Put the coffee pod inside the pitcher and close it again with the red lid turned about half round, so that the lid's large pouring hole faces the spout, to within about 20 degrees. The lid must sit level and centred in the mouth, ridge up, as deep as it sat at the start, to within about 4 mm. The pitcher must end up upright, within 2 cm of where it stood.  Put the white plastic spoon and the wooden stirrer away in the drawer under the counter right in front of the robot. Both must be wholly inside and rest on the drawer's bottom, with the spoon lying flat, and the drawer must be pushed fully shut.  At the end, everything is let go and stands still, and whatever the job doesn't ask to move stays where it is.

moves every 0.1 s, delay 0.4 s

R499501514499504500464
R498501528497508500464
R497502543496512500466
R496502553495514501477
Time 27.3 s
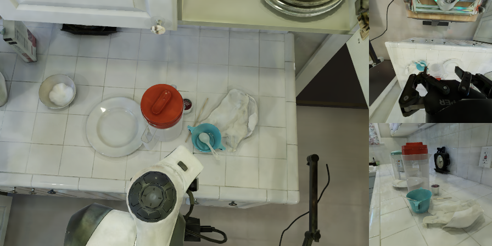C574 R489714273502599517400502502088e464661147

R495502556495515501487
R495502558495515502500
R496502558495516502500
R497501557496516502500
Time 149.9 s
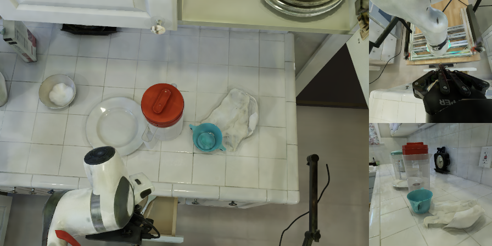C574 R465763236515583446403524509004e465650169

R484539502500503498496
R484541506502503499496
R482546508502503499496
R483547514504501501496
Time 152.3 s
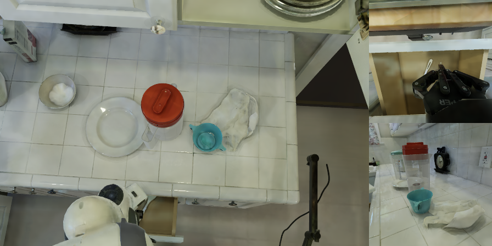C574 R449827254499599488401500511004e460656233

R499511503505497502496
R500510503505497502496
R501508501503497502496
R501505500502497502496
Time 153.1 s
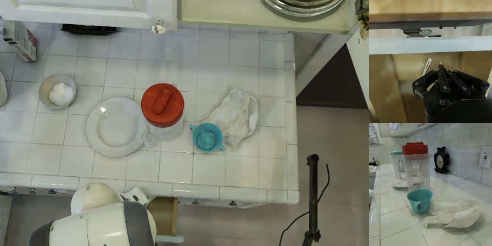C574 R448832256497600495401498511004e460662242

hold
hold
hold
hold
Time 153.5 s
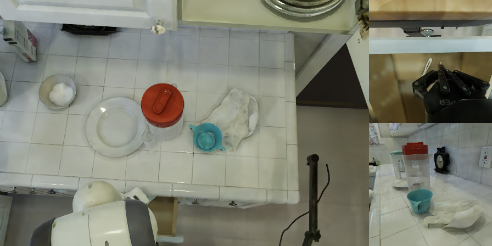C574 R448832256497600495400497509004e461663243

hold
hold
hold
hold
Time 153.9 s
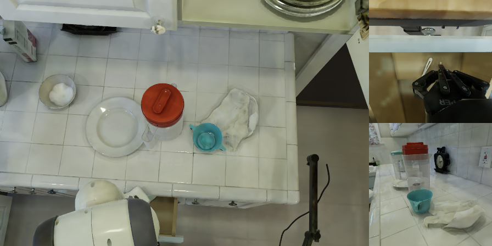C574 R448833256496600495400497508004e461663244

R500500500500500500514
R500500500500500500512
R500500500500500500512
hold
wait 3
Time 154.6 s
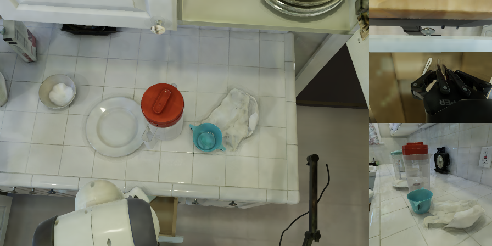C574 R448833256496600495400497508017e461663244

hold
hold
hold
hold
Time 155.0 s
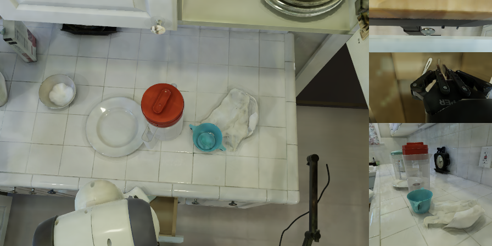C574 R448833256496600495400496507016e461663243

R501493496496500498500
R502487493493500497500
R502477491489500495500
R502466492488500493500
R500457495489501492484
R497451497490502492484
R492447498491502491486
R491446499492502490500
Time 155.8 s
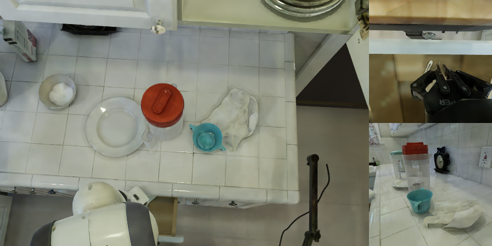C574 R449832253498599488400499506016e461660240

R489448497493502486500
R487451494494502482500
R486459487496502479500
R485466482498502477500
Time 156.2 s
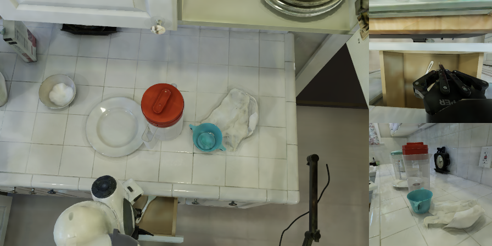C574 R449821252506597476400508505000e459652225

R487474476501501478500
R490479473503500479500
R495482470506499481500
R498484467508498483500
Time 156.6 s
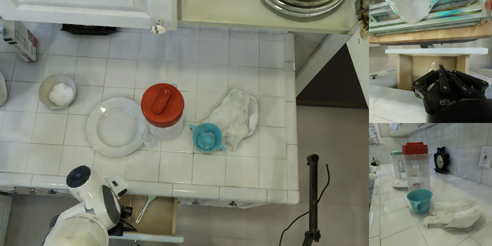C574 R446809251521593470403524505000e459648213

R503487465510497485500
R507489462512496486500
R512495465514495488500
R514500469514494490500
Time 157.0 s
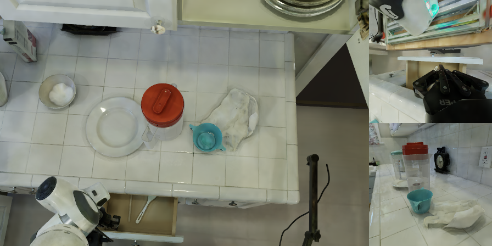C574 R443805244539587472409542504000e457648208

R512500479511496493500
R510506489510497497500
R507509496509498499500
R506511499508498499500
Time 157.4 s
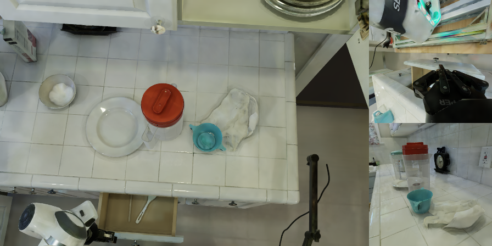C574 R444804233553583483416554504000e456647203

R504512498506498499500
R502512498504499500500
R501512498
R501512499
